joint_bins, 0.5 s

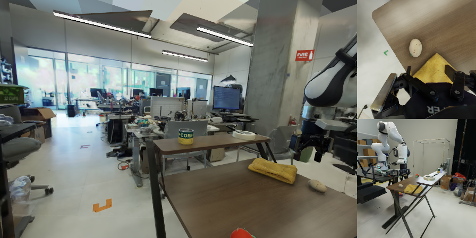R joints -15 36 -3 -113 4 150 2, 579 -187 104, 1 1 -100, 39 92 1, 81. Camera 292 517 329, 90 -40 -16, -40 -91 6

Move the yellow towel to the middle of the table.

133 155 129 181 128 103 132 255
